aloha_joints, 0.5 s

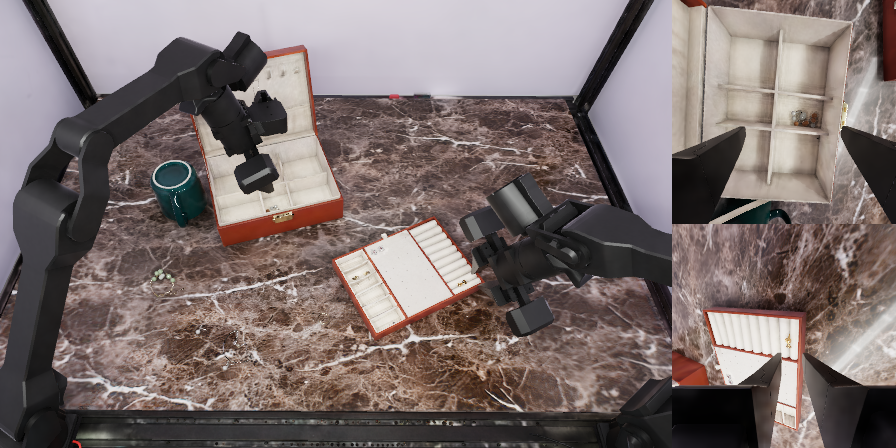R joints 37 78 45 -35 0 100, 235 -225 71, 29 23 -93, -84 -41 -37, 19. L joints -28 133 127 -72 11 37, 423 139 109, 8 -27 -96, -92 -39 4, 86. Camera -121 0 721, 58 1 -82, 2 -100 0
[-0.489, 2.325, 2.209, -1.255, 0.199, 0.652, 1.00, 0.640, 1.369, 0.786, -0.606, -0.008, 1.742, 0.22]

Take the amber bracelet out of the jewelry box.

[-0.519, 2.390, 2.272, -1.291, 0.205, 0.691, 1.00, 0.640, 1.369, 0.786, -0.606, -0.008, 1.742, 0.22]
